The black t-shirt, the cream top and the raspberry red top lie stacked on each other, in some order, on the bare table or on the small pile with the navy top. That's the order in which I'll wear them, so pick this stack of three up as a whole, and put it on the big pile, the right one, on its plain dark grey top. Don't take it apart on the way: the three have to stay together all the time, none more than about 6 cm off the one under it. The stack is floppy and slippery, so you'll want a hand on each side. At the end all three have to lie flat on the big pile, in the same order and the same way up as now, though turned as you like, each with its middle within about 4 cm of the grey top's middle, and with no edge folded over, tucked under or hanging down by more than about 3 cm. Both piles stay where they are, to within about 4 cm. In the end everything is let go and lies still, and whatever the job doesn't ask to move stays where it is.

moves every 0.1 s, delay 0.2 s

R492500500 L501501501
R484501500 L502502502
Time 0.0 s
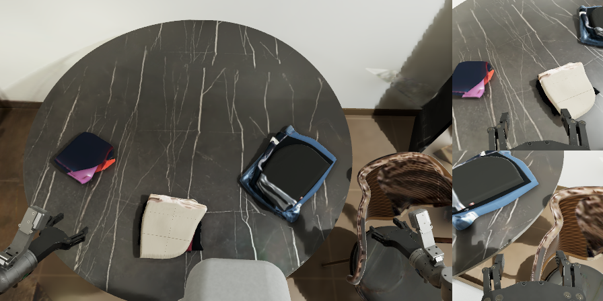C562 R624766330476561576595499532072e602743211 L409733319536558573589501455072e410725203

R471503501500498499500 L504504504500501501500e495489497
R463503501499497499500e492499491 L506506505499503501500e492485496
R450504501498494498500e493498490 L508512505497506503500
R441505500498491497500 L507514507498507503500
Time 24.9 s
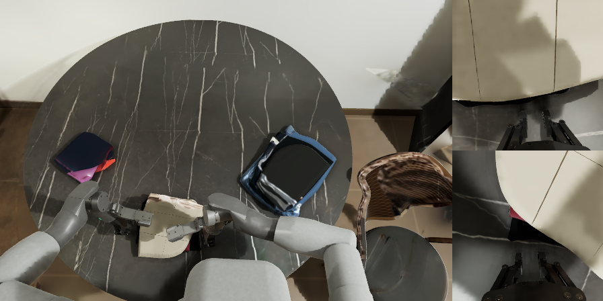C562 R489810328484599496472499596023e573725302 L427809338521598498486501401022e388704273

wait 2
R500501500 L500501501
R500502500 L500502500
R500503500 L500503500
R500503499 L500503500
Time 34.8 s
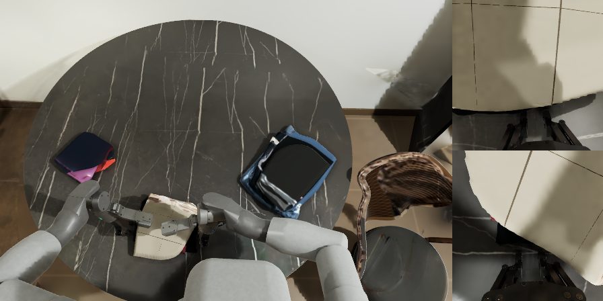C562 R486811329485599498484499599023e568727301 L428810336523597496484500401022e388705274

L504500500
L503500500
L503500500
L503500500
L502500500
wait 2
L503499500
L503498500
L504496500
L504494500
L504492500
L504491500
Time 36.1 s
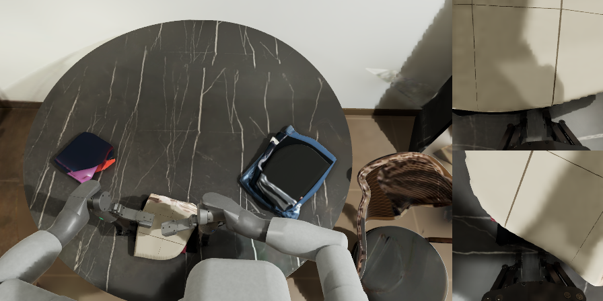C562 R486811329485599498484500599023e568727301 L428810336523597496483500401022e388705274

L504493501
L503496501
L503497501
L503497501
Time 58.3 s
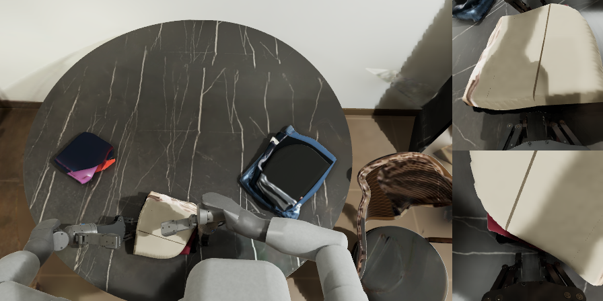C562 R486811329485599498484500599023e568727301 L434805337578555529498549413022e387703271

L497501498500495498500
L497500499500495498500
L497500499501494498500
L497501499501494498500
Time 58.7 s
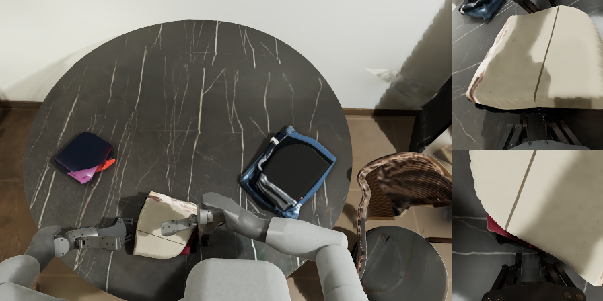C562 R486811329485599498484500599023e568727301 L434805337579551535506550414022e387704270

L497501499501495498500
L497501500501495497500
L497501499501495497500
L497502499501495498500
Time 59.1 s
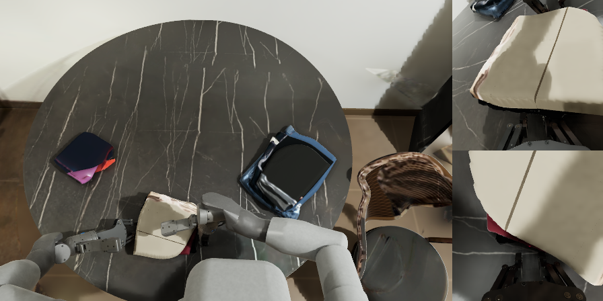C562 R486811329485599498484500599023e568727301 L435805337578547541514551415022e387704269

L498501499500497499500
L498501499
L497501500
L497501500
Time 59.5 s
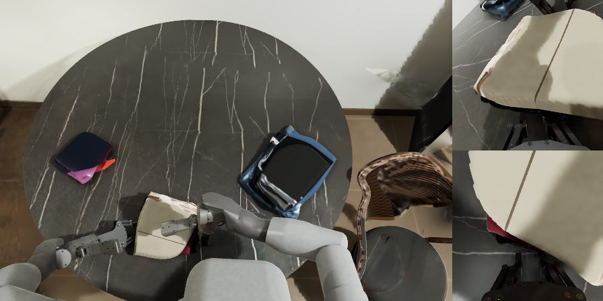C562 R486811329485599498484500599023e568727301 L435805337577543546521552417022e387705269

L497501500
L497501500
L498500500
hold
hold
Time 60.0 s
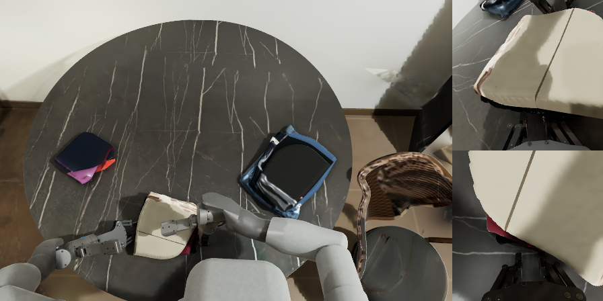C562 R486811329485599498484500599023e568727301 L434805337577544546521551417022e387705269

hold
hold
hold
hold
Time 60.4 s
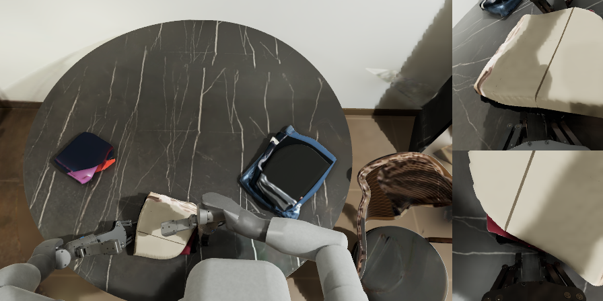C562 R486811329485599498484500599023e568727301 L434805337577544546521551417022e387705269

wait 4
L500500501501497501500
L499500501501494501500
L500500500501491501500
L500499500501488502500
L501499500501488502507
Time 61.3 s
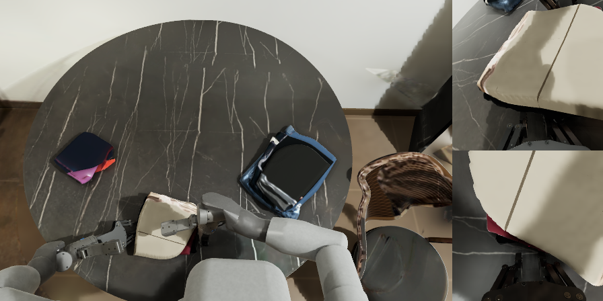C562 R486811329485599498484500599023e568727301 L434805338574544550524553418022e386704267

L502498500501488501507
L502496504505495503522
L502493506508502505518
L500491510509504505529
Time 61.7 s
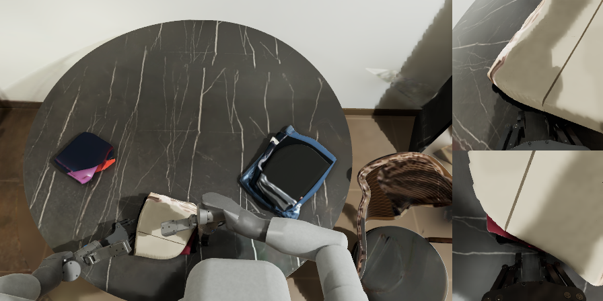C562 R486811329485599498484500599023e568727301 L433805339562545564536556426031e385701264

L500489512509504505520
L501492509509505506516
L502493506509505507506
L503495505509506507505
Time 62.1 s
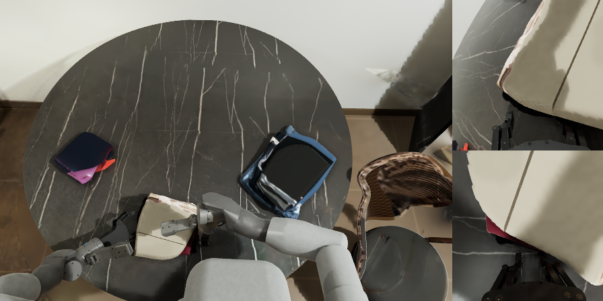C562 R486811329485599498484500599023e568727301 L433802342562542566527568431062e384701264

L505494504510506506500
L504495505510506506505
L505495504509507506500
L506496503509508506500
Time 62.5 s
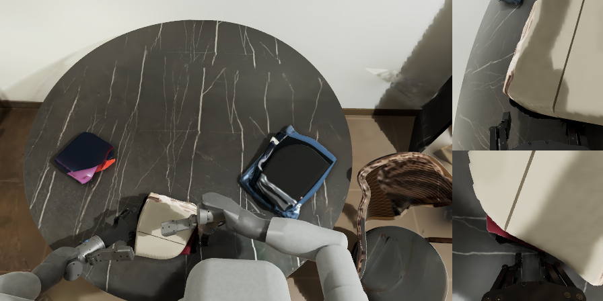C562 R486811329485599498484500599023e568727301 L434800343564540566514578439069e385701264

L506497503508508505500
L504498503505505502500
L504498503504506502500
L505498502505508503500
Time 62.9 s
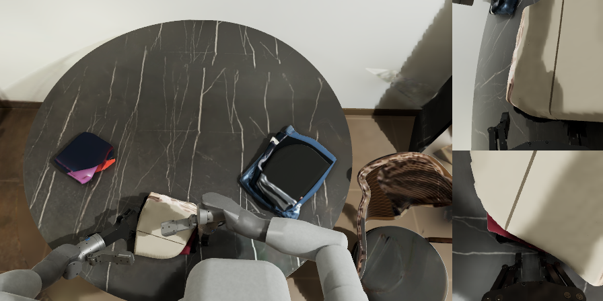C562 R486811329485599498484500599023e568727301 L436799343567538563501585448071e385702265

L505498503505506502500
L505498503505505502500
L505498502505506503500
L505498502505507503500
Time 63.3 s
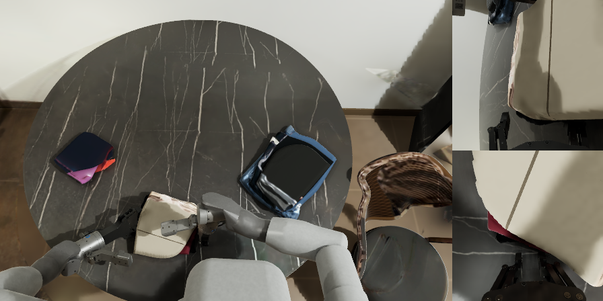C562 R486811329485599498484500599023e568727301 L437799344571537560494588452071e385703266

L504498502503504501500
L504498502503504501500
L504498502504506502500
L505498502505507503500
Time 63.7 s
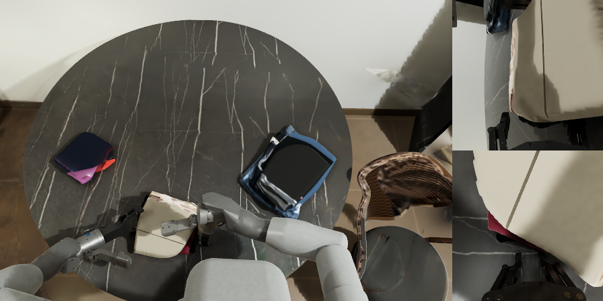C562 R486811329485599498484500599023e568727301 L438799344574537556486590458071e386704267

L504498502504504502500
L504498502504504501500
L505499501505506502500
L505499502505507503500
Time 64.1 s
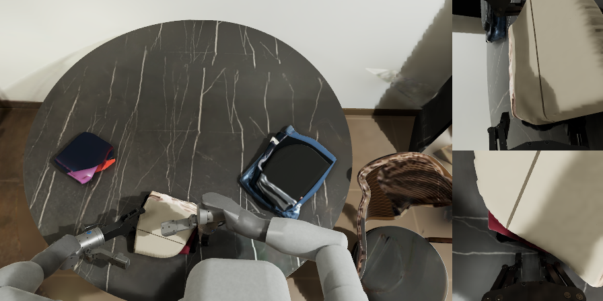C562 R486811329485599498484500599023e568727301 L439798343577537552480591465071e386704268

L505498502504506502500
L504498503504505502500
L503498502503503501500
L502498502
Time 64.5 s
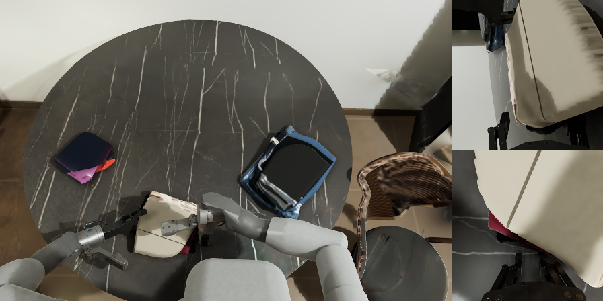C562 R486811329485599498484500599023e568727301 L440798343579538548474592471071e387705269

L502498502
L502499502
L502499502
L502499501
L502499501
hold
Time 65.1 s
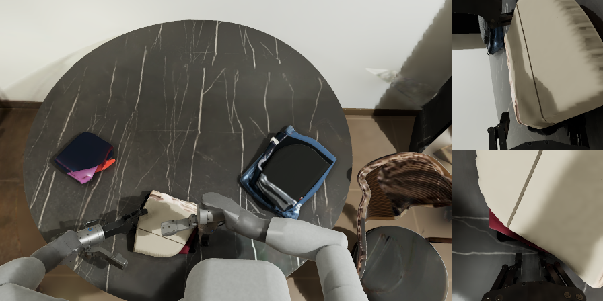C562 R486811329485599498484500599023e568727301 L440798344580538547472592474072e387705270

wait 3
L502499499504505501500
L504499499508510502500
L504499501510511503500
L504500501510510503500
L503500501510510503500
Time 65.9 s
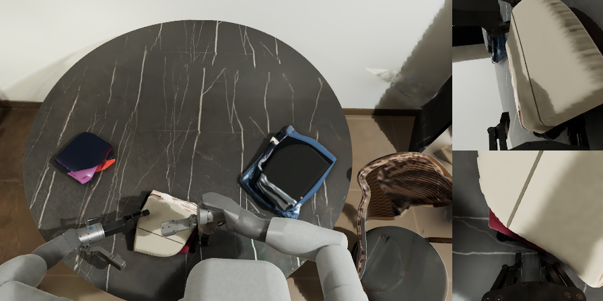C562 R486811329485599498484500599023e568727301 L442798343584535542468593484072e388707272

L503500500510511503500
L503500501508511502500
L503501501506509502500
L502501502505507502500
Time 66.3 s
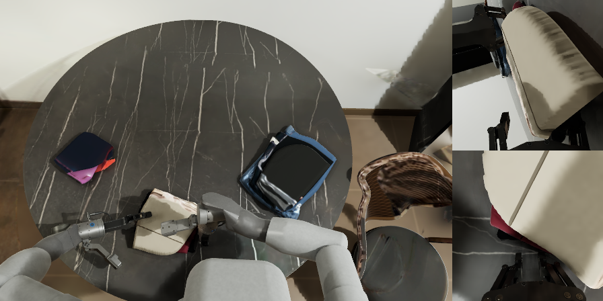C562 R486811329485599498484500599023e568727301 L444797343588533533464593503072e390709276

L502501501502505501500
L502501502499504501500
L502501501498505501500
L502500502499505500500
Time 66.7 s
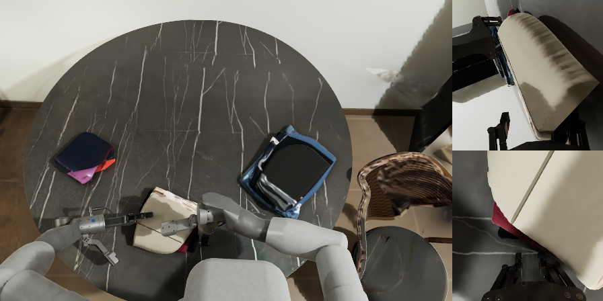C562 R486811329485599498484500599023e568727301 L445797344590534526462592512072e392711279

L503501502499504500500
L503501501499504500500
L503501501499504500500
L503501501499504501500
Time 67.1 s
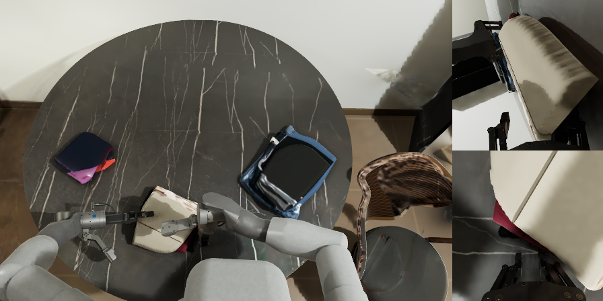C562 R486811329485599498484500599023e568727301 L445797344592534520463592512072e395712282

L503501501499505501500
L503500501499505500500
L503500501499503500500e505507502
Le501505498
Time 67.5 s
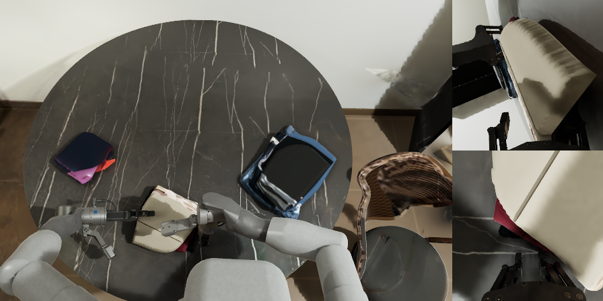C562 R486811329485599498484500599023e568727301 L446798345593535513463592514072e397714285

hold
hold
L498501500
hold
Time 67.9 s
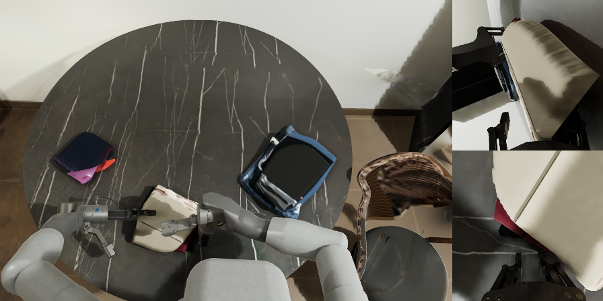C562 R486811329485599498484500599023e568727301 L447797345593535511463592514072e397715285

hold
hold
hold
hold
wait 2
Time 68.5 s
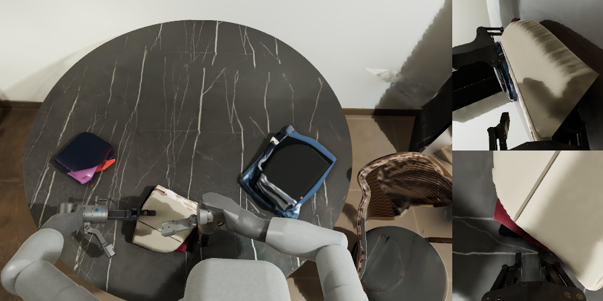C562 R486811329485599498484500599023e568727301 L447798345593536511463592514072e397715285

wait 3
L499501500499500498494
L499502501499500497494
L499504501499500498488
L499504500499500498490
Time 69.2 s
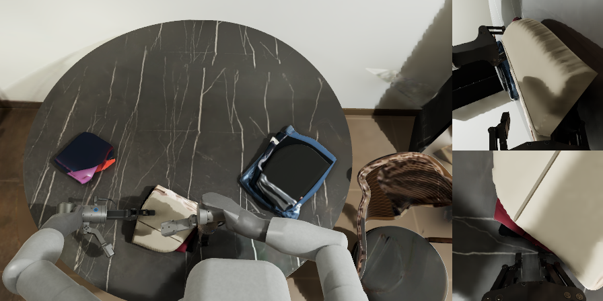C562 R486811329485599498484500599023e568727301 L446797345593534512465593513069e398716286

L499504499499501498493
L501502500499499499488
L501499501499498498488
L501499500500499499490e500506494
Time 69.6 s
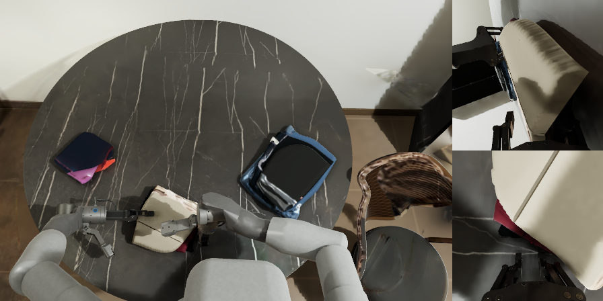C562 R486811329485599498484500599023e568727301 L446799345594533511466593512057e400719285

L502500500e500506495
L502499501
hold
hold
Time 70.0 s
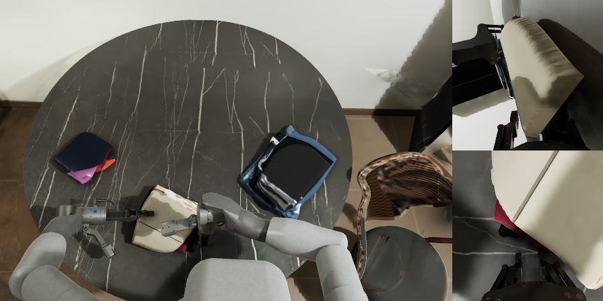C562 R486811329485599498484500599023e568727301 L446799345594532513467594511047e399721284

hold
hold
hold
hold
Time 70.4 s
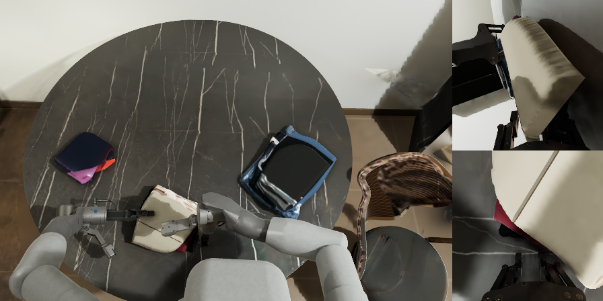C562 R486811329485599498484500599023e568727301 L446799345594532513467594511047e399721284

hold
hold
L499501500500500500494
L499502500500499500494
L499503501500498500488
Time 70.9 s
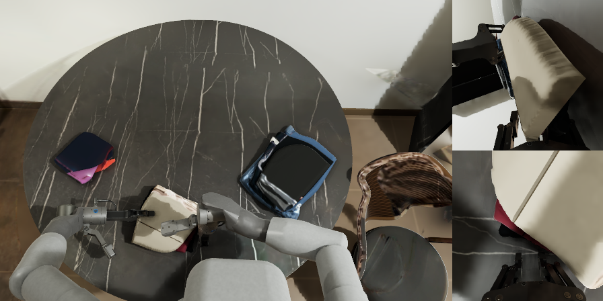C562 R486811329485599498484500599023e568727301 L446799345594532513467594511046e399721283

L499503501500498500488
L499503501500498500488
L499502501500499500488
L499501500500499500488
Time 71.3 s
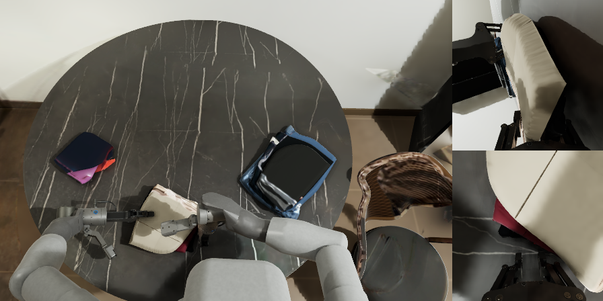C562 R486811329485599498484500599023e568727301 L446800345594532514467594510038e399721283

L499501500500500500488
L499501500500500500488
L499501501500500501488
L499501500500500501494
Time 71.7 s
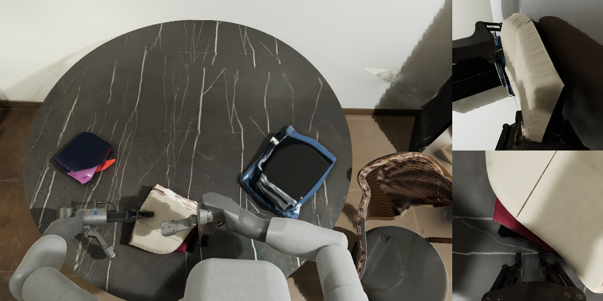C562 R486811329485599498484500599023e568727301 L446800345594531515467594510033e399722283

L499500500500500500494
L499500500500500500494
L500501500500500500504
hold
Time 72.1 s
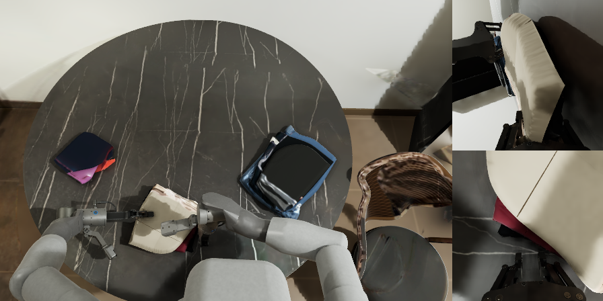C562 R486811329485599498484500599023e568727301 L446800346594532515467594510033e399722283

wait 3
L499500497500498499500
R500501500500500499500 L498500495499496498500
R500501500 L498499493499495497500
R501500500500500498500 L498499493499495497500
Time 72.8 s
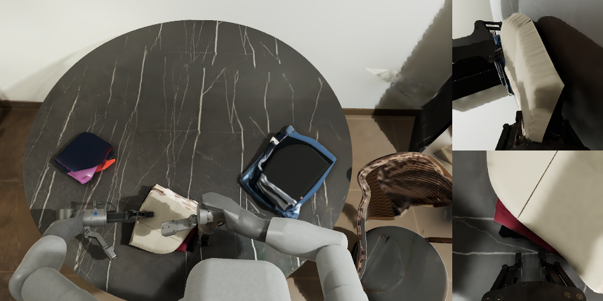C562 R486811329485599498484500599023e568727301 L446800345594531516467594510033e399722282

R501500500 L498499493499496497500
R500500500500499498500 L498499494499497498500
L499499495499497499500
L499498495500497499500
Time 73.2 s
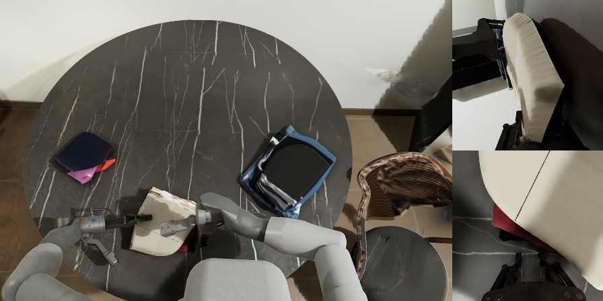C562 R486811329486599498484500599023e567726302 L445800343593528522470595506033e397721279

R500500500501500498500 L499498495500497499500
R500500500 L499499496500497499500
R500500500 L500499497
L500498497500498499500
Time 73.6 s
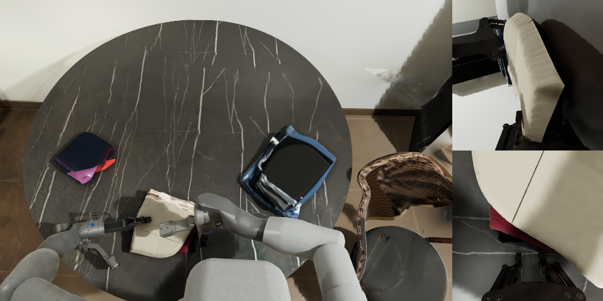C562 R486811329488599498484500599023e566726302 L444800341593527526471596504033e395720276

L500498497
L500498497500498499500
R500500500500499499500 L500499498
L499498497500498500500
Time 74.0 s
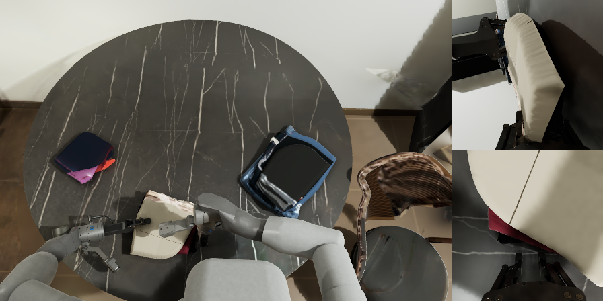C562 R486811329488599498483500599023e566726302 L444800340592526529472596503033e393719274

L499498498e496499491
L500498498500498500500e497500491
R500501500500500499500 L500499498
L499498497500498499500
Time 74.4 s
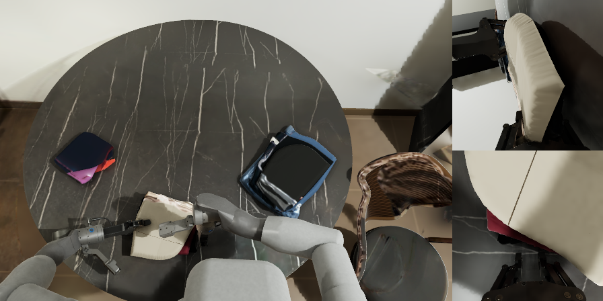C562 R486811329489599498483500598023e565725302 L444800339591527531471596503033e392718272

L499498497500498499500
L500498498
hold
Re498496503
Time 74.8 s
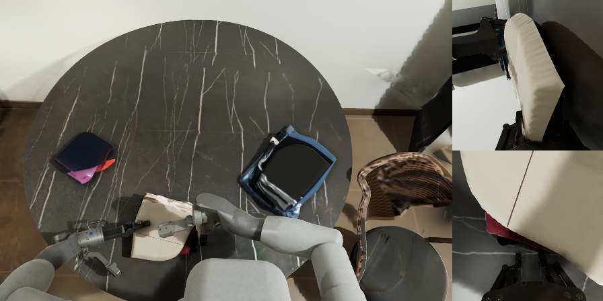C562 R486811329490599498483500598023e565725302 L444800338591526533471596502033e391718270

Re498496503
hold
hold
hold
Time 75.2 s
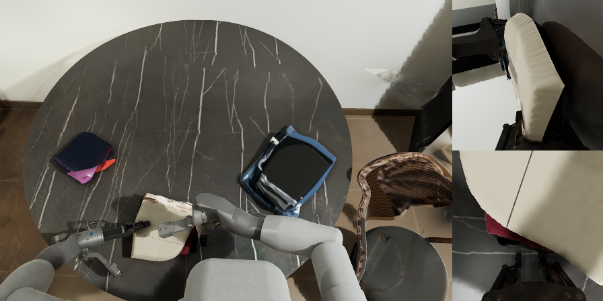C562 R486811329490599498482500598023e565724303 L444800337591526533472596502033e391718269

hold
hold
hold
hold
hold
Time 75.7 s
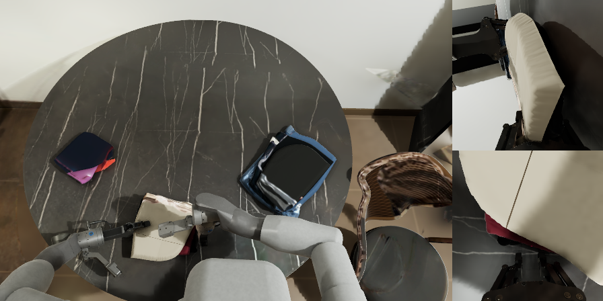C562 R486811329490599498483500598023e565724303 L444800337591526533472596502033e391718269

R500499500
hold
R498499500
R496499500
R496499500
R497499499
R498499499
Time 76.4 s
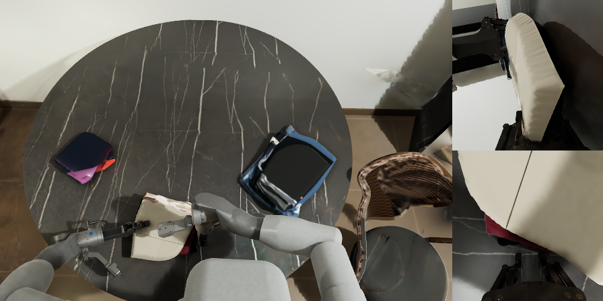C562 R485811329490600498483500599023e564724303 L444800338590526534472596502033e391718269

R498499499
R498499499
R498499499
R498499499
R498499499
R498498499
R498498499
R498497500
R498496500
R498495500
R497495500
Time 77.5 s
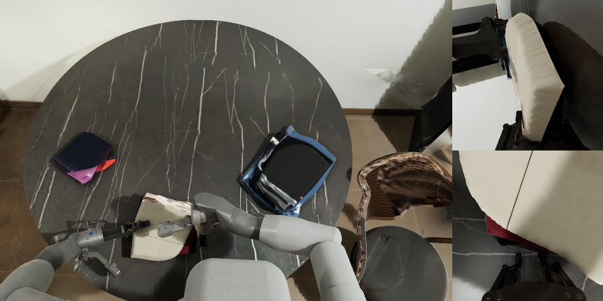C562 R485811329490600498483500599023e564724303 L443800338590526534472596502033e391718269

R497495500
R497494500
R497494500
R497495500
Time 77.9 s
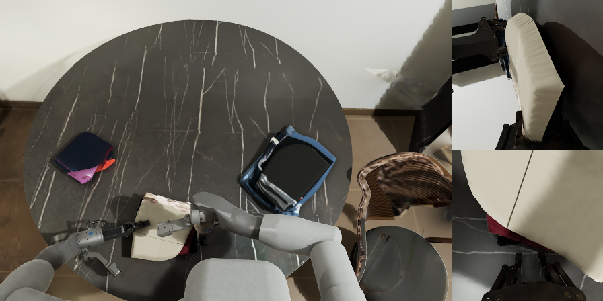C562 R485810329491600498483500599023e564723303 L443800338590526534472596502033e391718269

R498496500
R498497499
R498498499
hold
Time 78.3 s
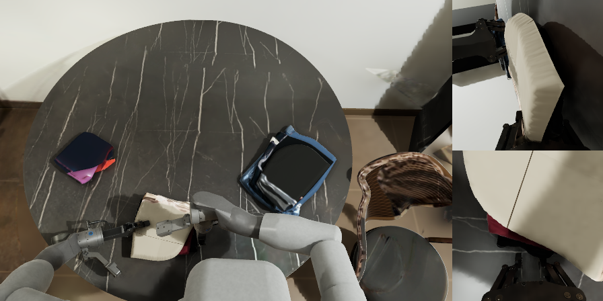C562 R485808329491600498483500599023e564722304 L443800338590526534472596502033e391718269

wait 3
R499499500501500502500
R499499500503500504500
R499500499504500506500
R499500499503500506500
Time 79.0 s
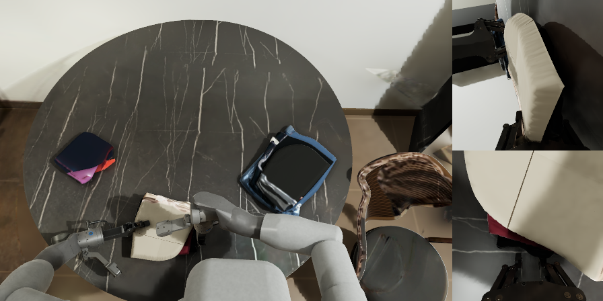C562 R484808329490599499483499599023e564723304 L444800338590526534472596502033e391718269

R499500499503500506500
R499500500503500506500
R500500499503500506500
R500499500504500505500
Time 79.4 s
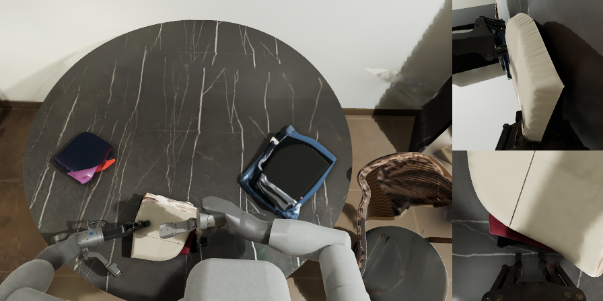C562 R484808329482598504483493598023e570726301 L444800338591526534472596502033e391718269

R500500500504500505500
R501501500503500505500
R502501500503500506500
R502501501503500506500
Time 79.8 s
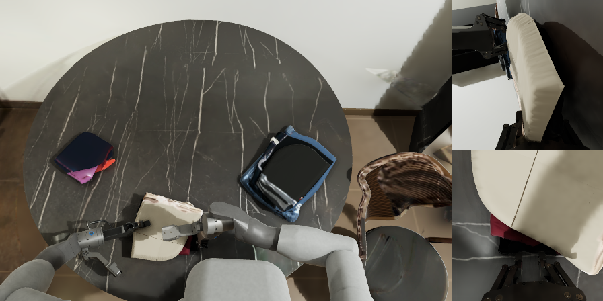C562 R483807329473596509484486598023e576730298 L444800338591526533472596502033e391718269

R502501501503499505500
R502501501504499505500
R502501501504500505500
R502501501503500505500
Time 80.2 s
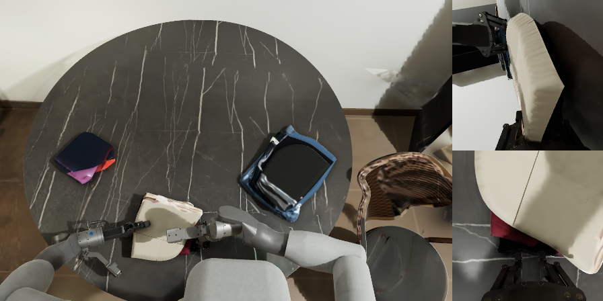C562 R483807329465593513484480597023e581733295 L444800338591526533472596502033e391718269

R502501501502500503500
R502501501
R502501501
R502501501
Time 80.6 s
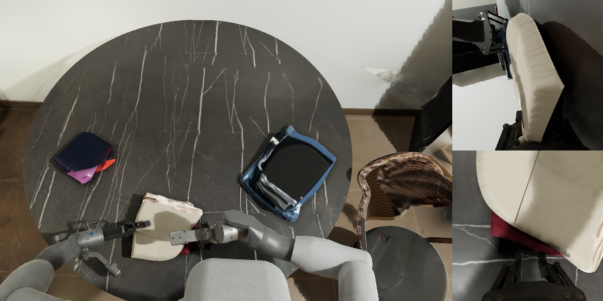C562 R483807329459590516484476596023e585735292 L444800338591526533472596502033e391718269

R502501501
R502501501
R502501501
hold
